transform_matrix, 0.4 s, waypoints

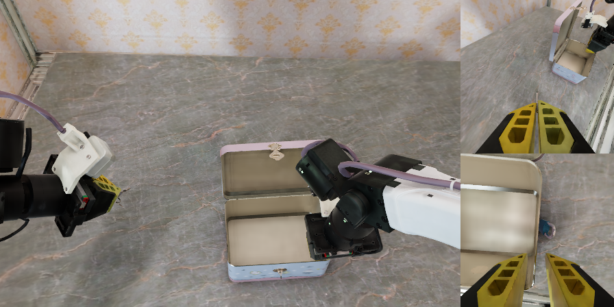R 218 -151 56, 18 5 -98, 20 -98 -1, 23. L 232 195 170, 51 -60 -62, -76 -65 0, 0. Camera -98 -19 697, 62 6 -78, 7 -100 -2
right matrix: 0.962 0.205 0.181 0.218 0.200 -0.979 0.046 -0.151 0.186 -0.008 -0.982 0.056; gripper: 0.023
left matrix: 0.405 -0.761 0.506 0.232 -0.472 -0.648 -0.598 0.195 0.783 0.003 -0.622 0.170; gripper: 0.000

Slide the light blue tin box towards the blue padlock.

right matrix: 0.970 0.130 0.208 0.226 0.127 -0.992 0.026 -0.145 0.209 0.001 -0.978 0.062; gripper: 0.004
left matrix: 0.404 -0.761 0.507 0.232 -0.472 -0.648 -0.598 0.195 0.784 0.002 -0.621 0.170
